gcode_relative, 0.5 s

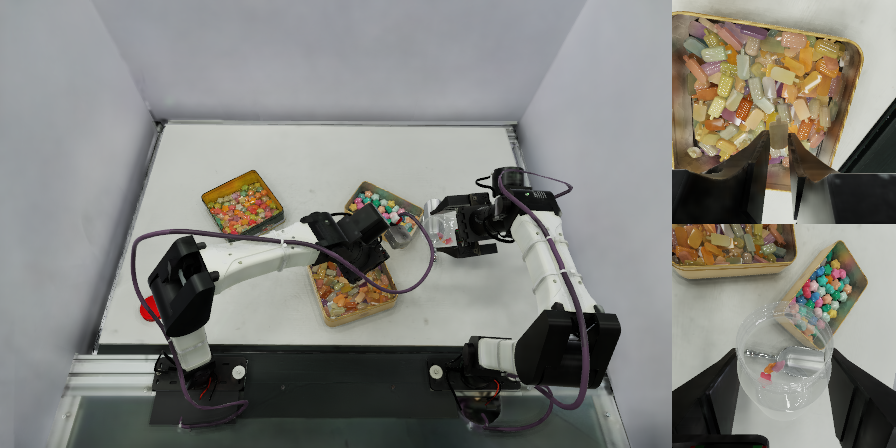R 274 -233 173, 35 31 -88, 90 14 41, 73. L 198 -49 112, 21 -41 -89, -89 -46 1, 14. Camera -175 10 943, 52 -1 -86, 0 -100 1

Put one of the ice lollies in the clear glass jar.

T1 G91 G1 X0.0 Y0.0 Z0.0 A0.0 B0.0 C0.0 S31.7
T2 G91 G1 X0.2 Y0.1 Z0.6 A0.0 B0.1 C0.0 S8.1
